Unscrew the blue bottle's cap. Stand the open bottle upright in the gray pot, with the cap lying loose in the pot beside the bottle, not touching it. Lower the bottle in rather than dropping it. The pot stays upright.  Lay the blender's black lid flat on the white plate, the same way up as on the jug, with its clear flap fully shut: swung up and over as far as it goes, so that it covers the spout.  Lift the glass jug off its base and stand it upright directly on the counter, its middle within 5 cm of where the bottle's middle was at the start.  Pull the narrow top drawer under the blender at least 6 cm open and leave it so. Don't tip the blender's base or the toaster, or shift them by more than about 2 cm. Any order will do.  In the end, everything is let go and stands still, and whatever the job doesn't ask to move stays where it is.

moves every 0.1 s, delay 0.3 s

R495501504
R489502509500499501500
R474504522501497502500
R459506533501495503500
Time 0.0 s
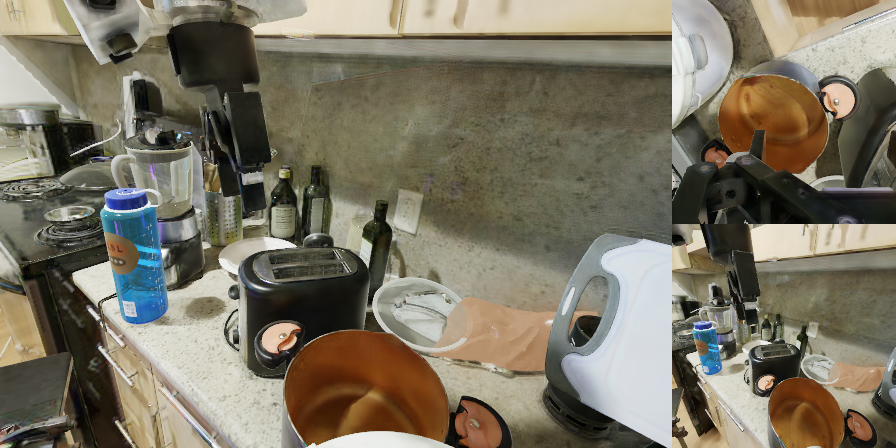C523 R478535329517598491450517585087e358469283

R443507543502494504500
R432507547502494504500
R426506549502494505500
R425507548502494505500
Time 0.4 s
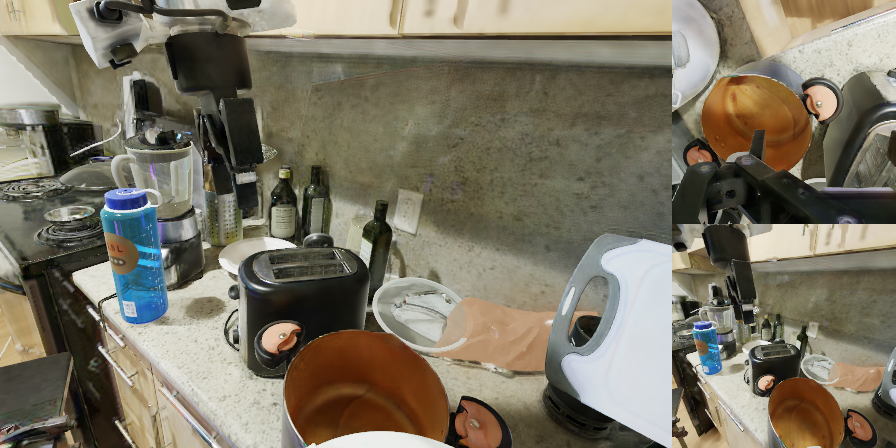C523 R472537337515598492446515583087e357469282

R426507547502494505500
R427509546501494505500
R428509546501494505500
R429510546501493505500
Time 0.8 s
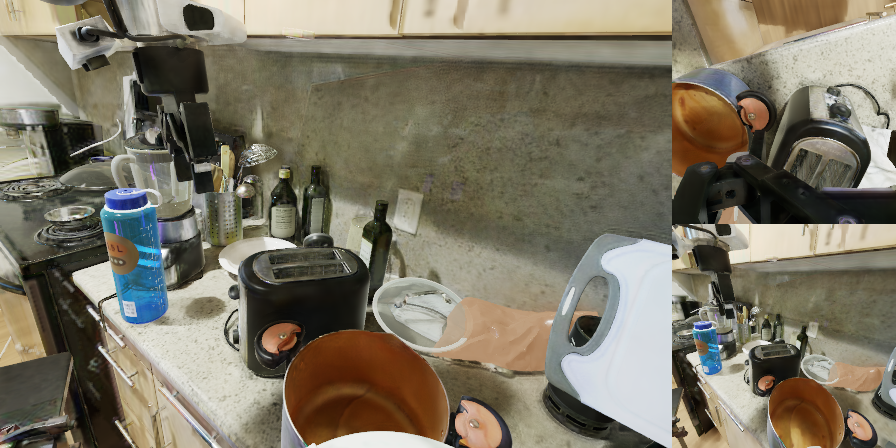C523 R453539354511599495439511578087e352470280

R430510546501493505500
R430510546501494505500
R435509545501494505500
R440509545501495505500
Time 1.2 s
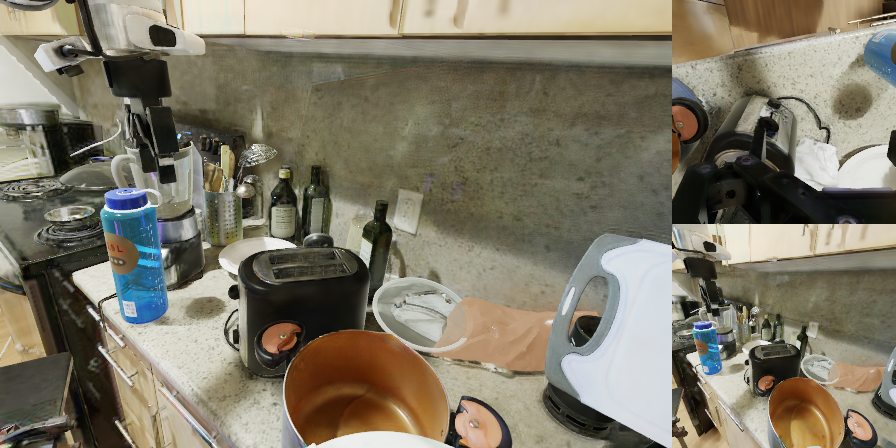C523 R432543370507600497432507573087e350471279

R451508540501496505500
R461506537502497504500
R474503530502498503500
R483501524502499503500
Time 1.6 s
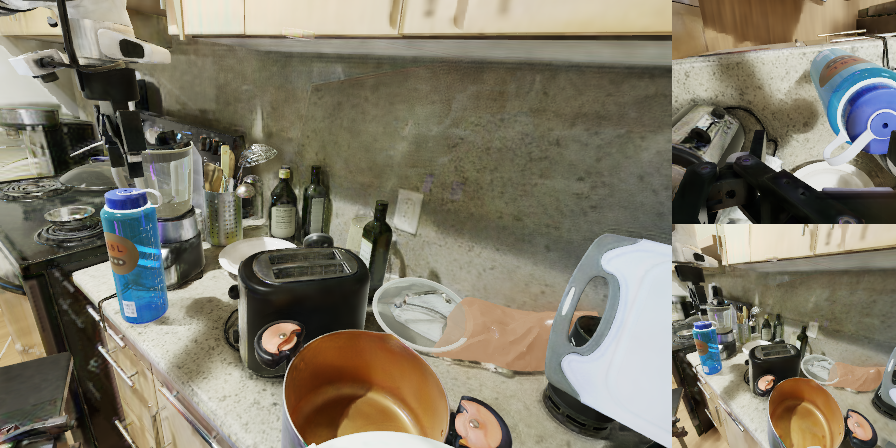C523 R412546383503600498426504567087e350471280

R491498517
R496497513
R498496510
R498496509
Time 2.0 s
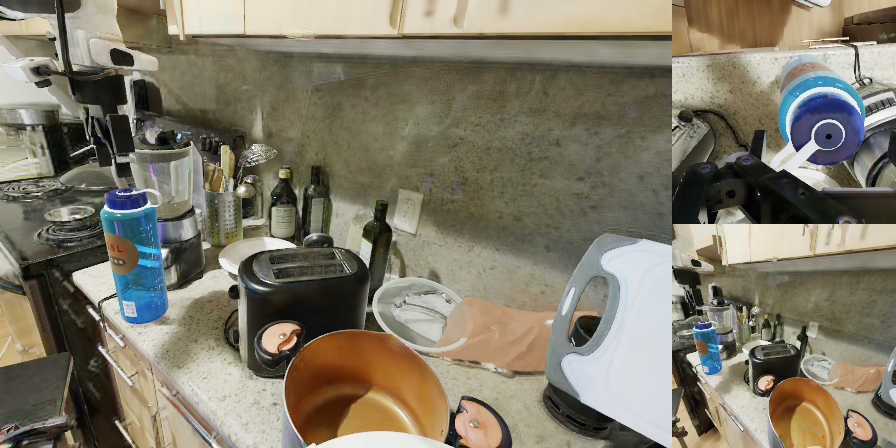C523 R403548390501600498424502564087e351470282

R498496508
R498496508
R499497507
R499498505
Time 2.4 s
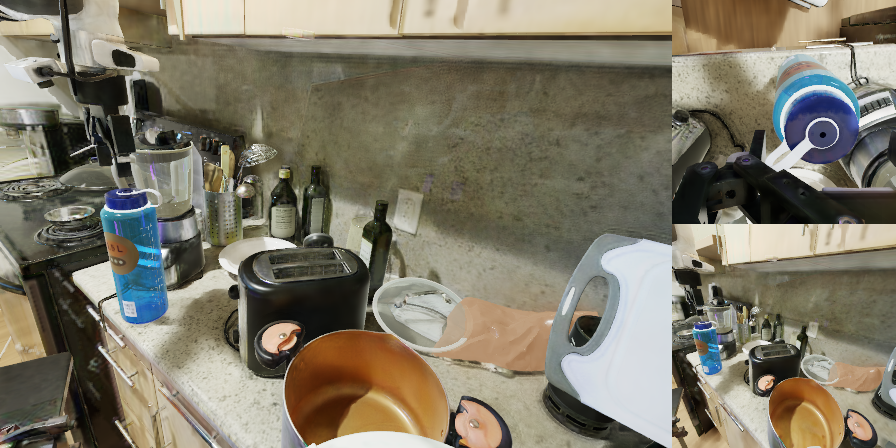C523 R403548391500600499423501564087e352470283

R500500503
hold
hold
hold
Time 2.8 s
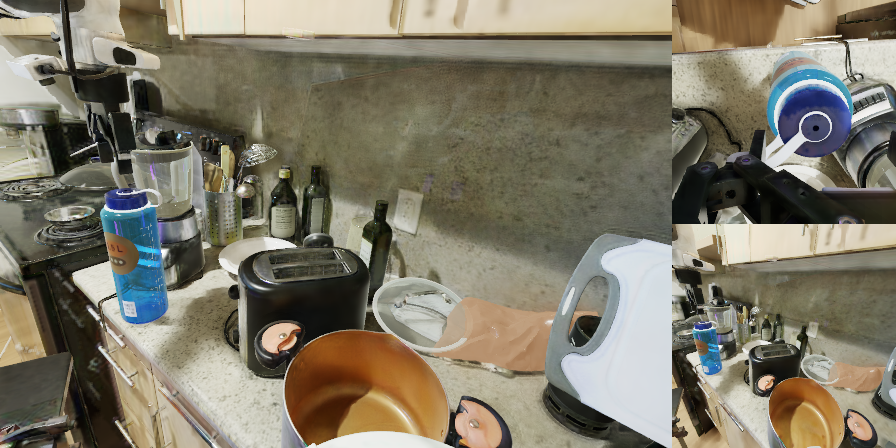C523 R403547392500600500424500565087e353470283

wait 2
R502508500500498499500
R504516502500497499500
R504530502500496500500
R505542500499496500500
R504541497499496500500
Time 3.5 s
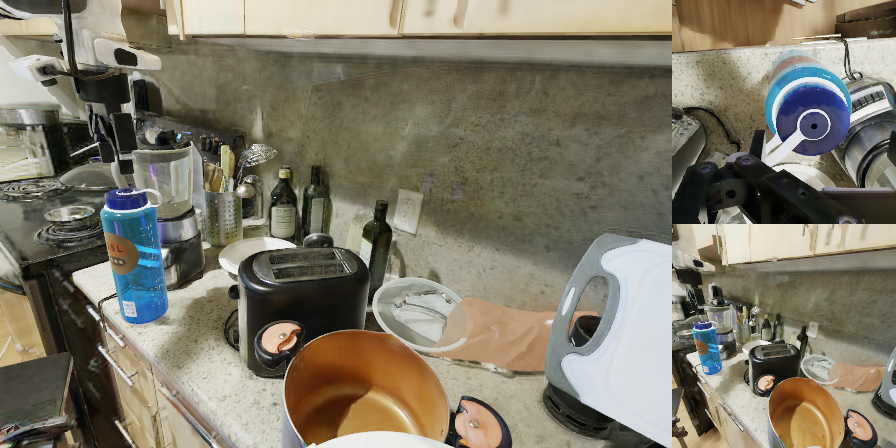C523 R403548393499600500424499565087e353470284

R503535495499496499500
R503522494500496499500
R502511494500497498500
R502505494500497498500
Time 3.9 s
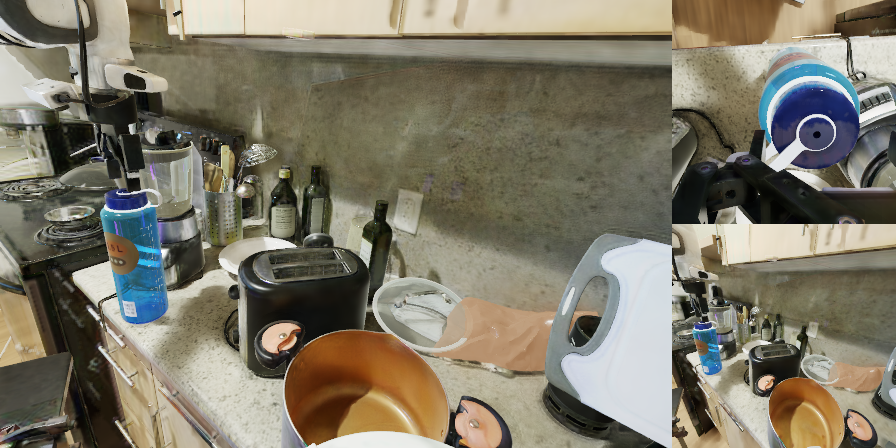C523 R403557395499600500424499564087e355469286

R502503494500497498500
R502503493500497498460
R503503493500497499460
R503502493500497499460
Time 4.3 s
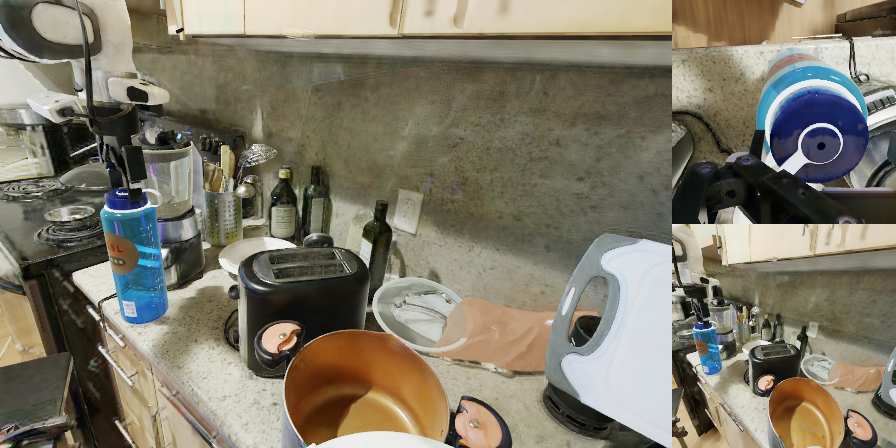C523 R403561395498600500423499564087e356469287

R503501494500498499460
R502500494500499499460
R502500495500500499460
R502500496500500499460
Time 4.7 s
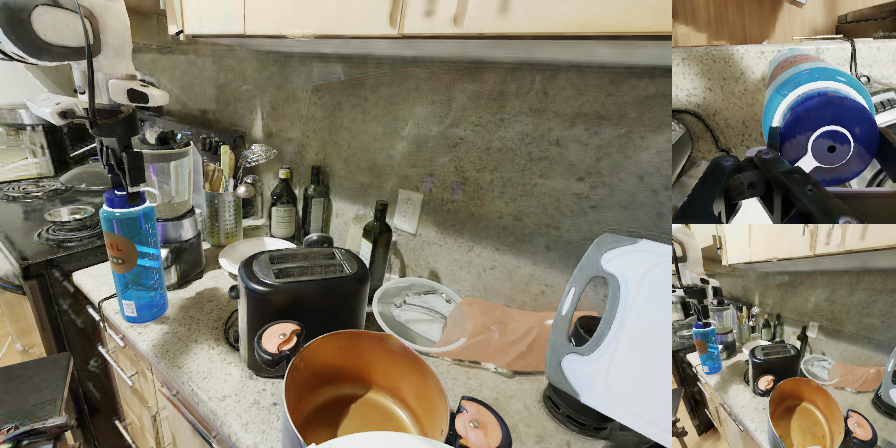C523 R403561395499600500422499562069e356469287

R502500498
hold
hold
hold
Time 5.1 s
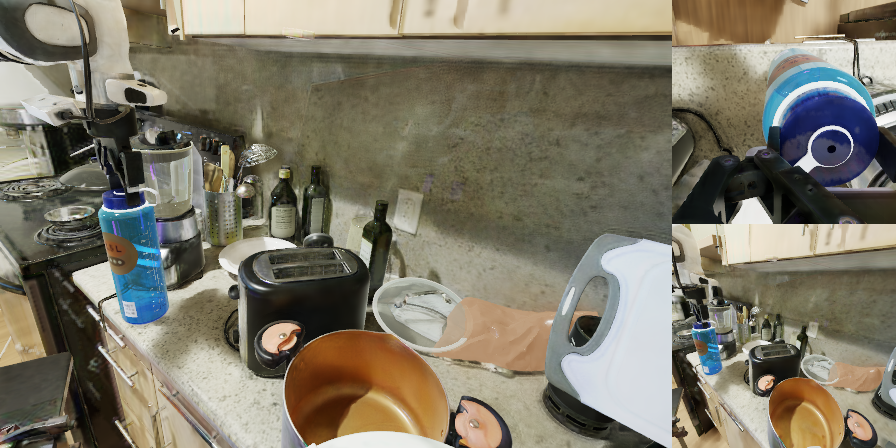C523 R404561394500600501422499562068e355469286

R501507501
R501514501
R500516500499490500490
R500518499499480500490
R499518498498460500490
R498518497497445500490
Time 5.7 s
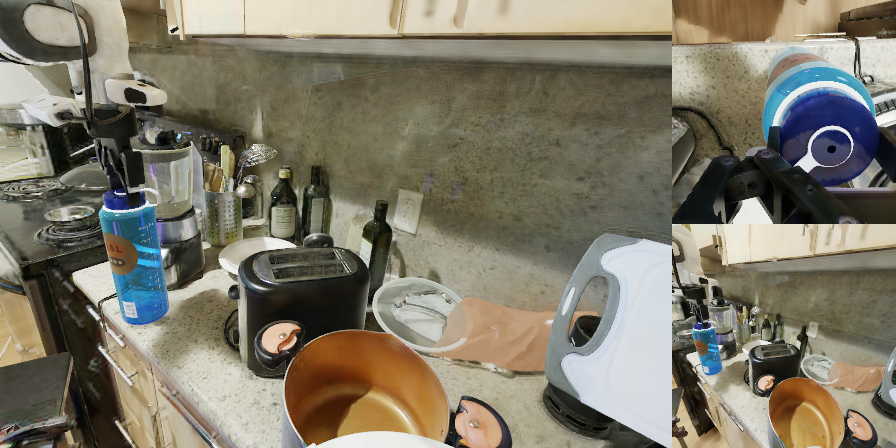C523 R404561394500600501421499561068e355469285

R497518497497432500490
R498518497496425500490
R499518497496421500490
R499518497496421500490
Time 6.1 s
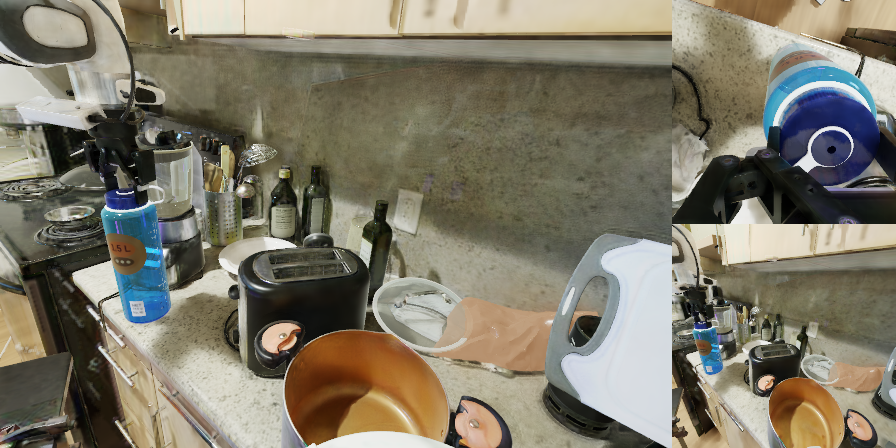C523 R404561394501600503403501526069e356469284

R500518498496441501490
R499518498496440501490
R499518498496435500490
R498517498496428500490
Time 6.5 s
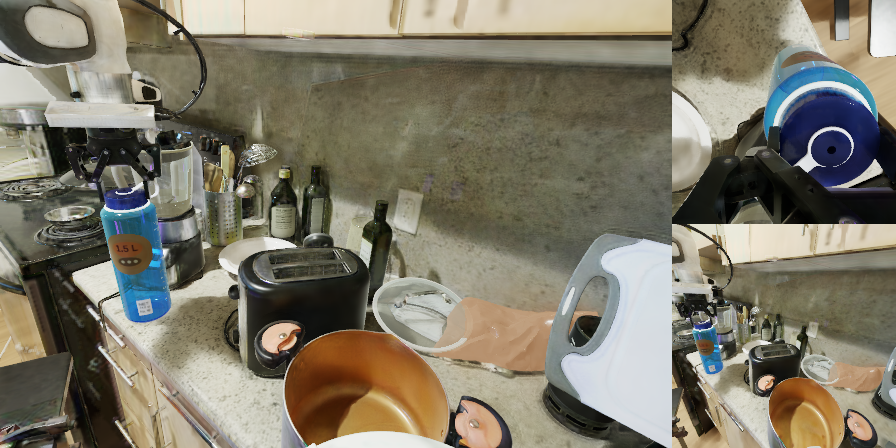C523 R404561394501600503412503453069e359469283

R497516499496425500490
R497511499495433501490
R497506499495441501490
R496499499495462502490
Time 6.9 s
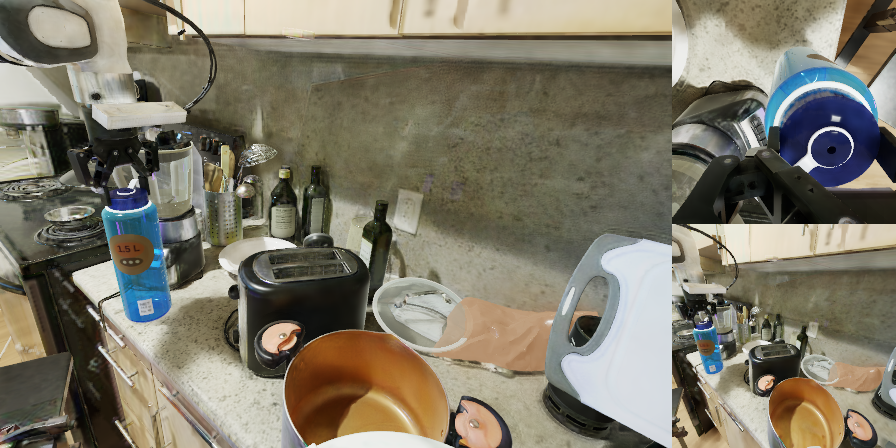C523 R405561394502600503461504408069e361469282

R496492499496479502490
R497480500496491502490
R498467501497496502490
R498464502497498502490
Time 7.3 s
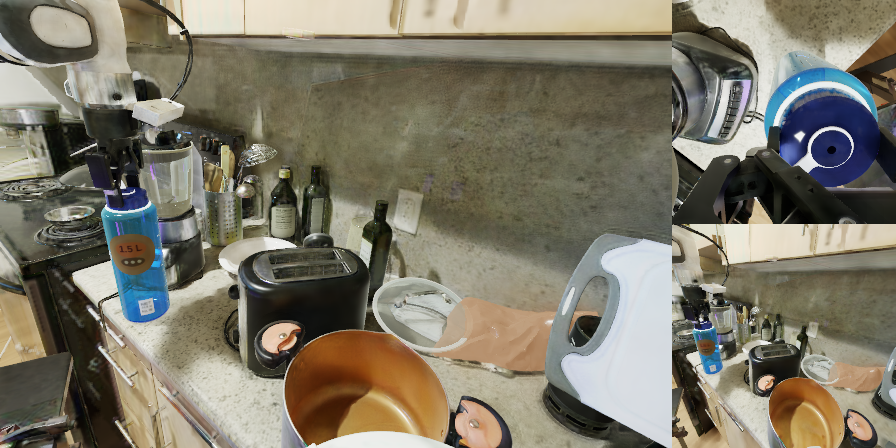C523 R404561393502600503514503401069e363469281

R497467503
R497477502
R496485502
R496491501
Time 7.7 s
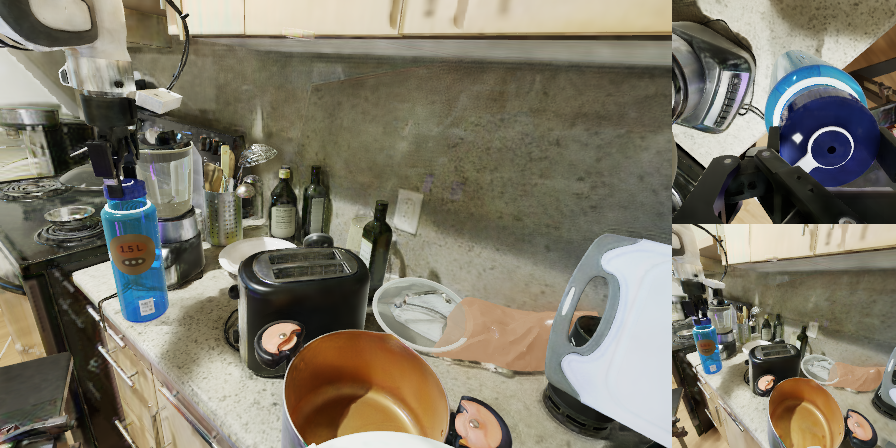C523 R405556393502600502520501402068e363469281

R496493501
R497493501
R497493502
R497493503
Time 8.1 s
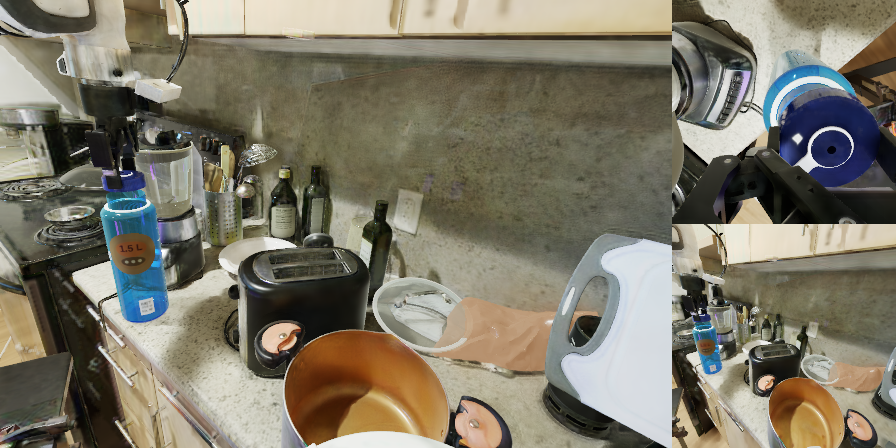C523 R405553393502600502520501402068e363469280

R498496503
R499499503
R500502503
R500502503
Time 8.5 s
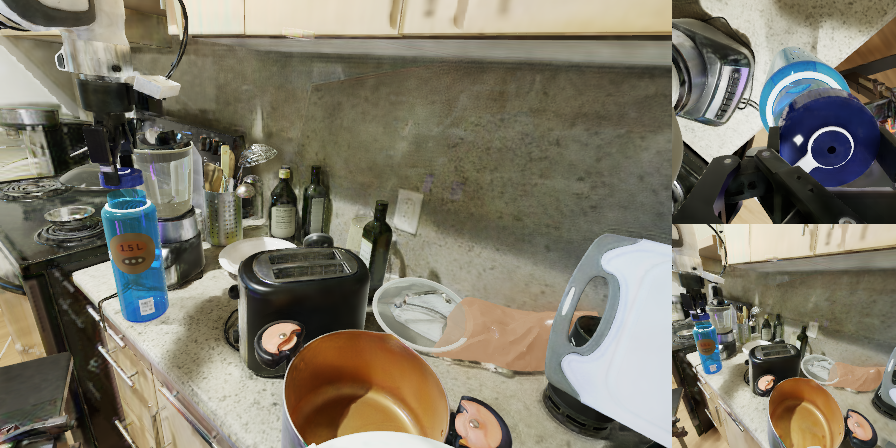C523 R404551393501600500521500402068e363469280

R499502502
hold
hold
R498499500
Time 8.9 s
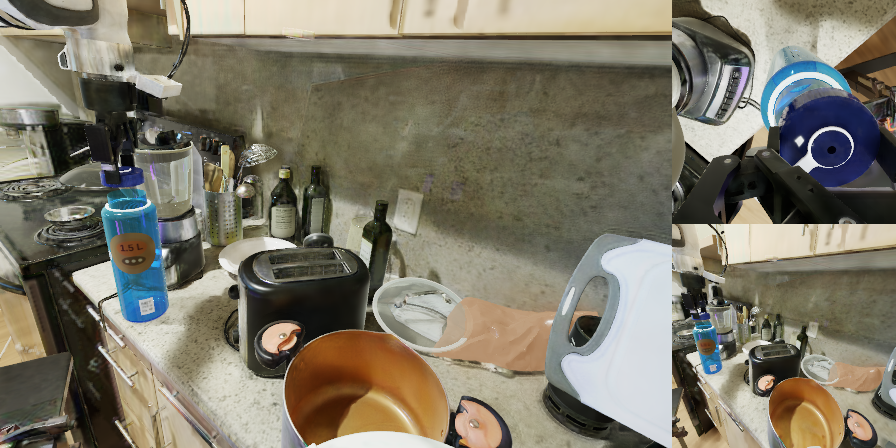C523 R404551394501600499521499402068e364468281

R498499499
hold
hold
hold
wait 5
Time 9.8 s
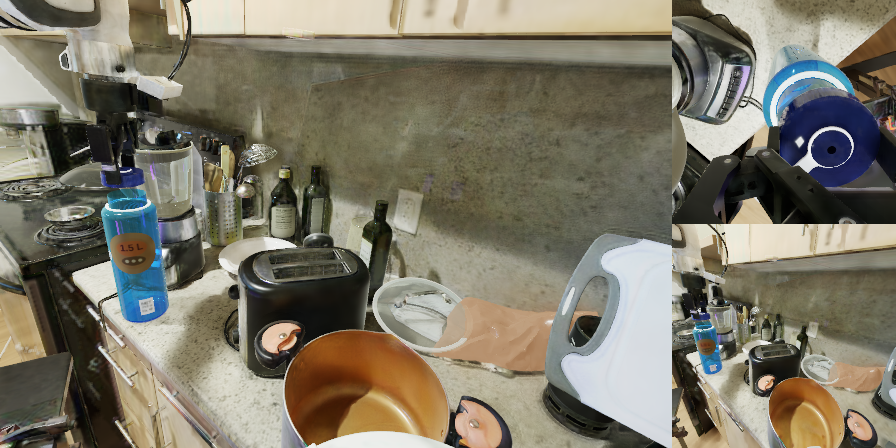C523 R404551394500600500521500402068e364468282

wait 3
R500502499
R507502495500501500490
R513501492500502500490
R533501482500505500490
R550501473500507499490
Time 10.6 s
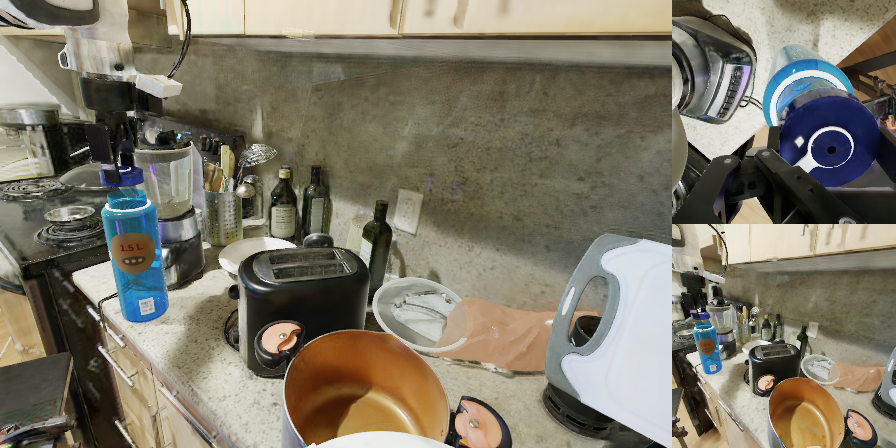C523 R404551394500600500520500402068e364468282

R568502464500509499490
R579502457500509498490
R583504455500509498490
R583505454500509498490
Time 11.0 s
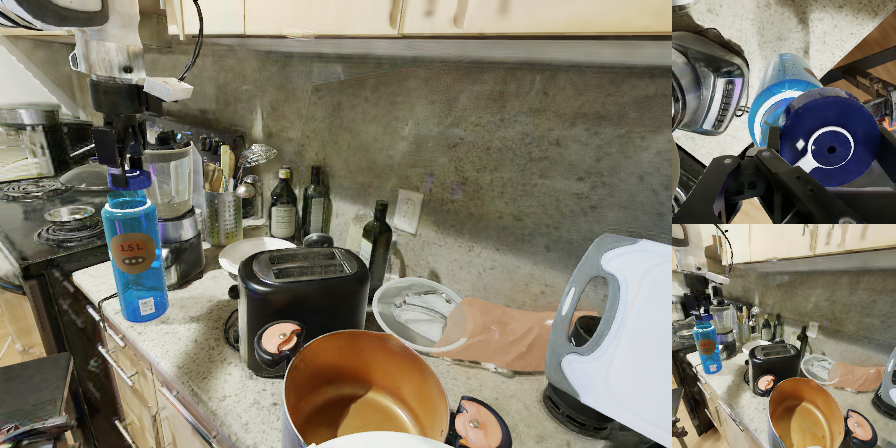C523 R411551390499600500513500401068e364469281

R583507456500509498490
R583508458499509498490
R586511461499508497490
R589512464499508496490
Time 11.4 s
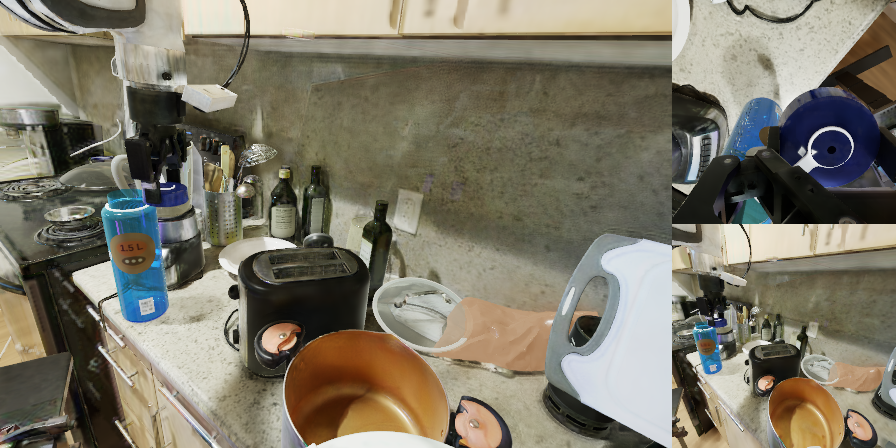C523 R434552376498600500500500400068e366469279

R592514466498507495490
R594515465498506494490
R595516465497506493490
R596517464497506493490
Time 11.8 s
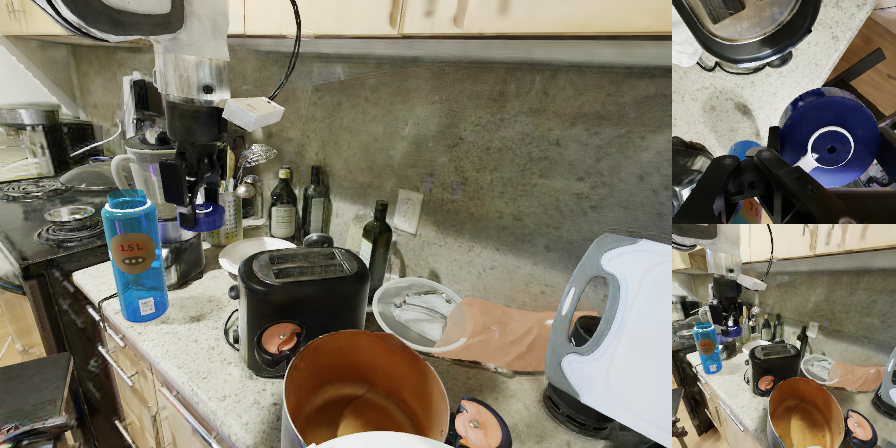C523 R455554361498600501488501401068e369468281

R596518463496506493490
R596519462496506493490
R596521462496506494490
R596523462496506494490
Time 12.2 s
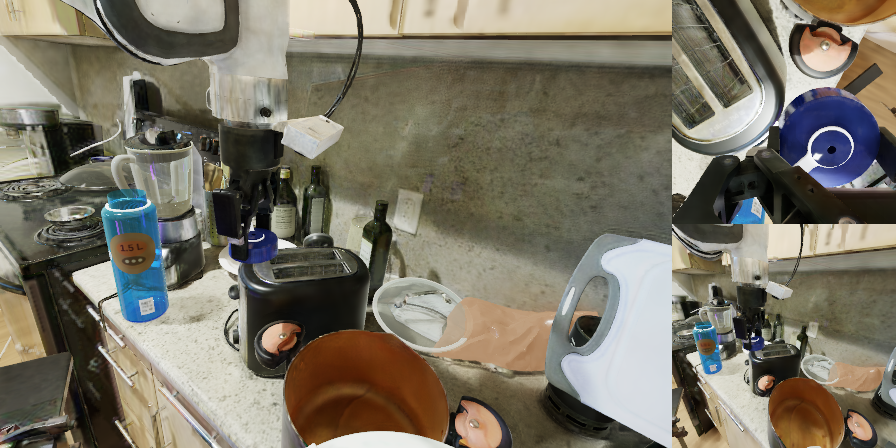C523 R478558349502600501478502403068e376469287

R593523465497506494490
R591523467497505495490
R580521473497504495490
R572518477497503496490
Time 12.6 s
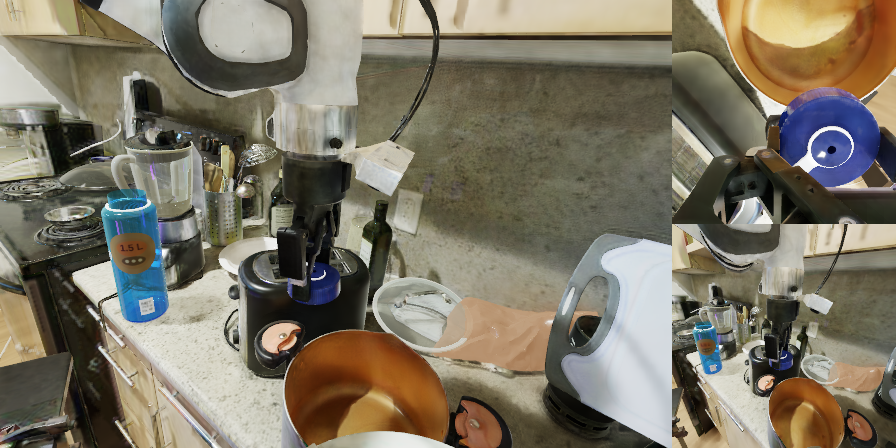C523 R500563336506600498468501405068e387471295

R556514485498501496490
R545511491498499497490
R532507496499498497490
R524505498499497497490
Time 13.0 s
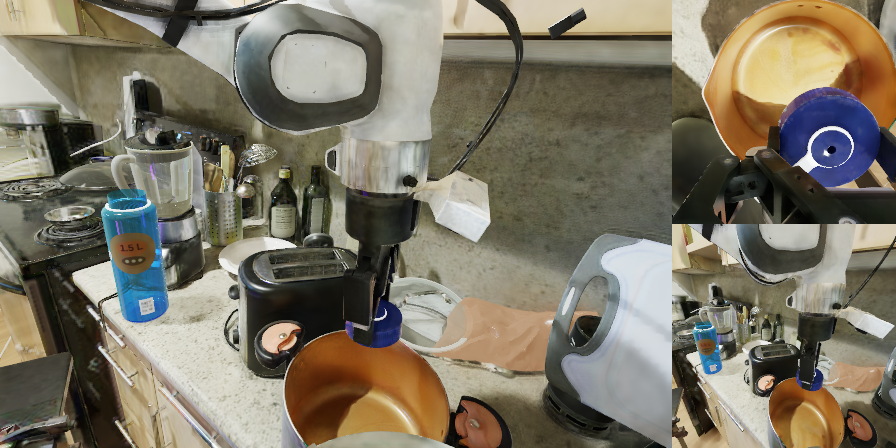C523 R519568327509600496461500408068e399475301

R519503499499497498490
R516503499499497498490
R515503499499497498490
R515504499499497498490
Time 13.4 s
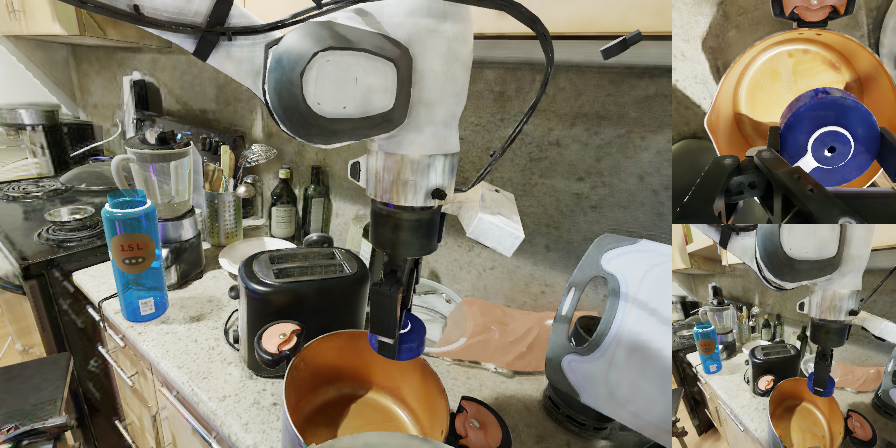C523 R524570325509599496459500409068e403478304

R513505499499497499490
R510504500
R506503500
R503500501
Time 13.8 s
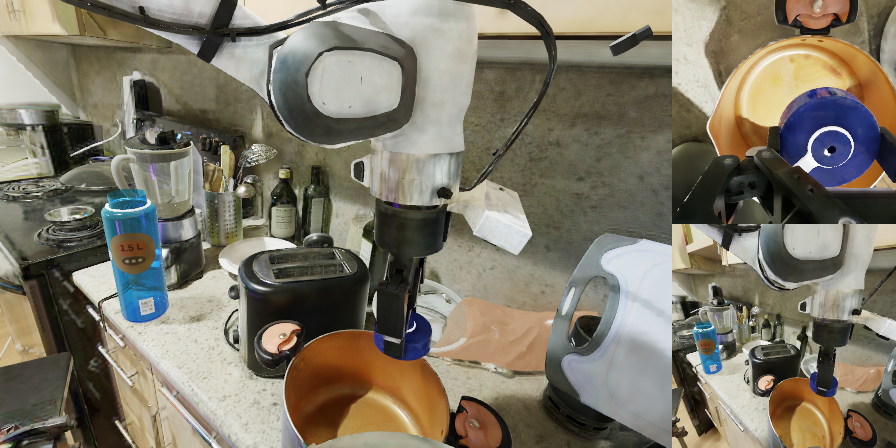C523 R526570325511599495461500408068e404478304

hold
R498498501
R497498501
R497499501
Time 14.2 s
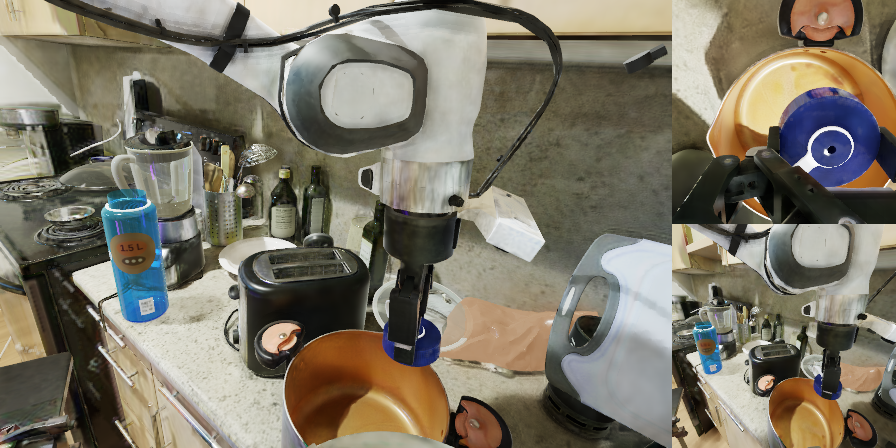C523 R529571324511599494462499407068e407480306

R497499500
R497499500
R497499500
R497499500
R497499500
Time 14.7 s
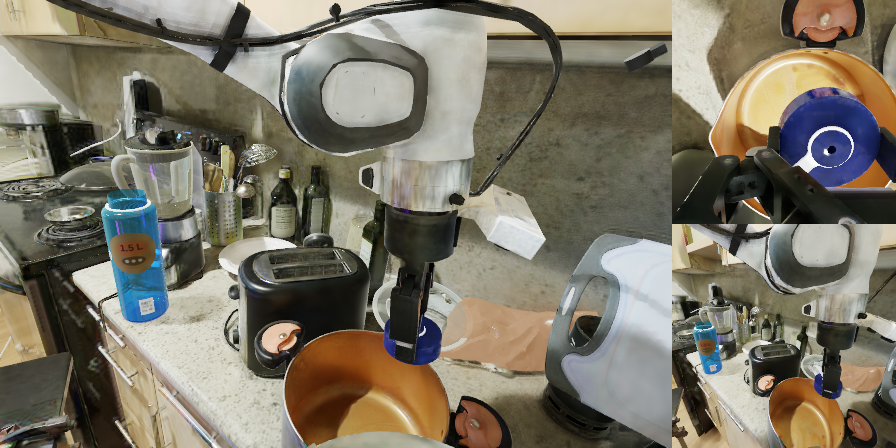C523 R529571325511599495462499407068e407480306

R497499500
R497499500
R497500499
R497500499
R497501499
R497501499
R497501500
R498501500
hold
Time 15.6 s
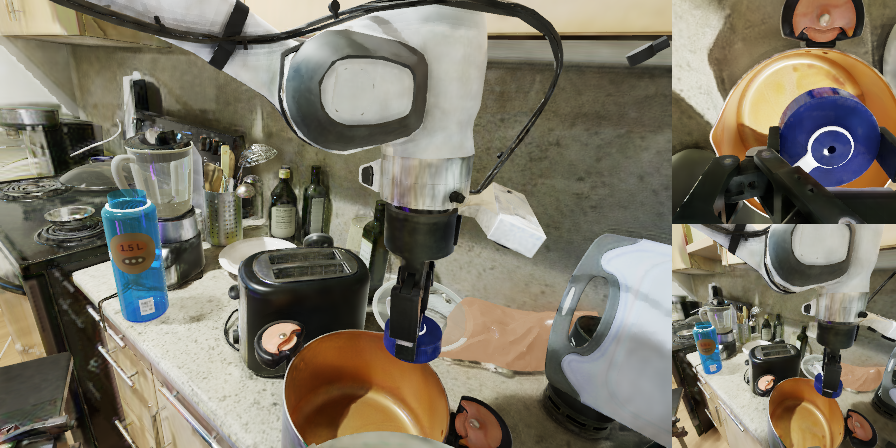C523 R529570325511599495462500407068e406479305

hold
hold
hold
R500507500
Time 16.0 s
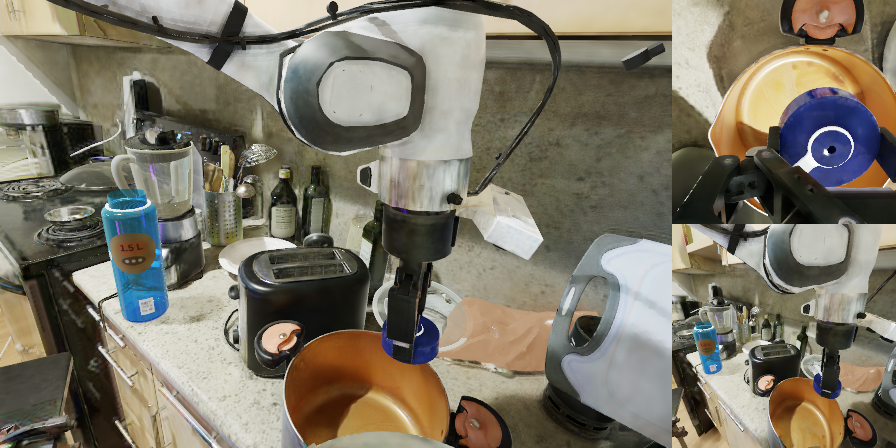C523 R528571325511599495462499407068e406479305

R499515500
R498537500
R499556500
R501572500
R502581499
R506579499
R508575498
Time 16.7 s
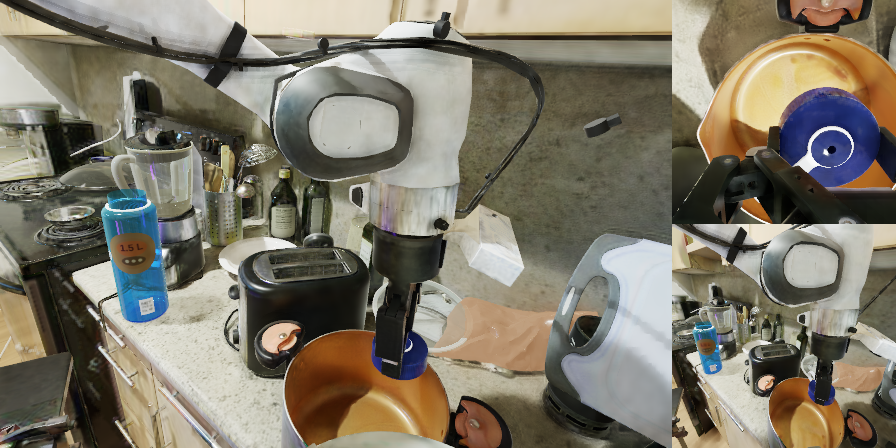C523 R526579325510599495462499407068e407480306

R512564497
R515555497
R518549496e529524503
R520547496e530525500
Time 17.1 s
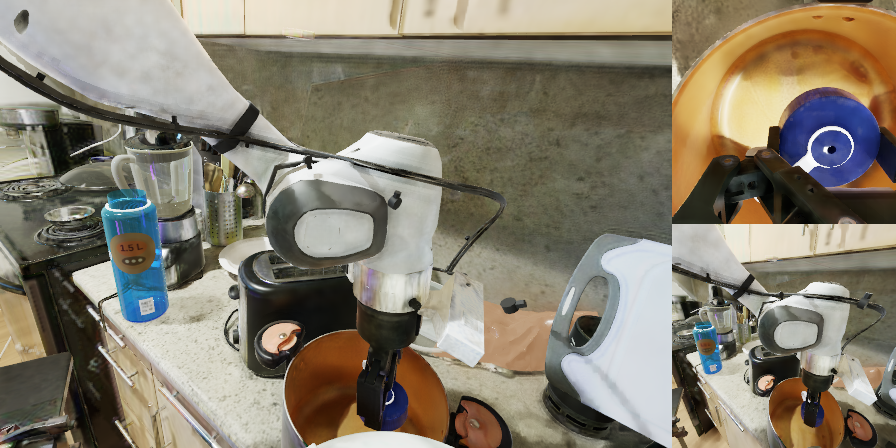C523 R524602325509599495461499408068e413484309

R520541496
R520535494499498498490
R520528496498498498490
R519523498498497498490
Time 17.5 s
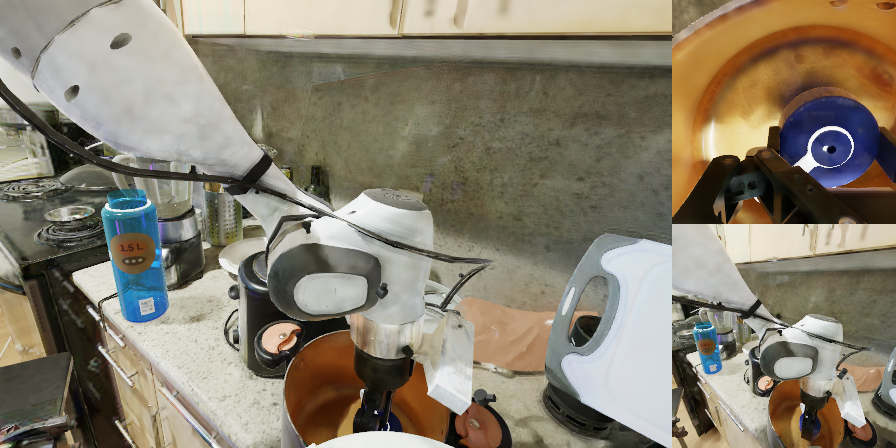C523 R525616324509600496460500408068e419490310

R518516499498497498490
R516511499499497498490e512512499
R515508499499498498490e510510498
R514506498499498498490
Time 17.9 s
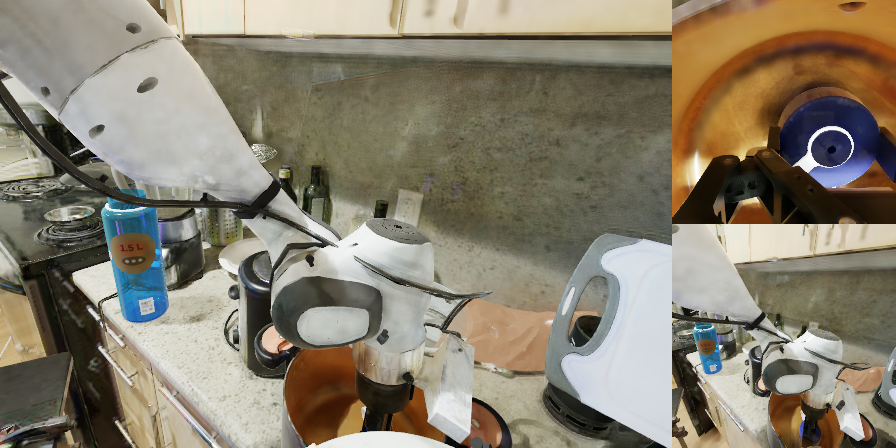C523 R526623323509600496460500408068e423493310

R514506497498498498490
R513506497498498498490
R511506498498498498490
R508506499
